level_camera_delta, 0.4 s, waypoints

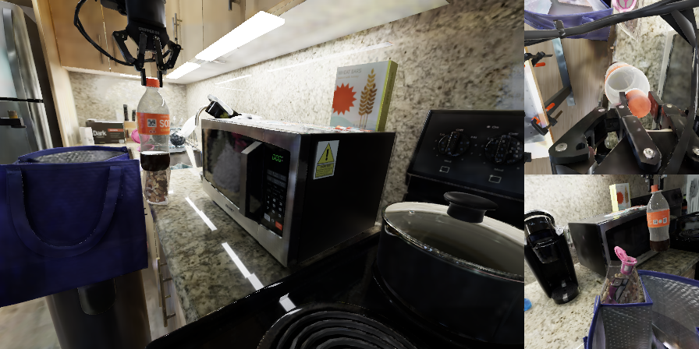R -262 -58 538, -5 100 8, 79 -1 61, 31. Camera 316, 1 28 96, 100 -5 0

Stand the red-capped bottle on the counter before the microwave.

R573602489499496497469
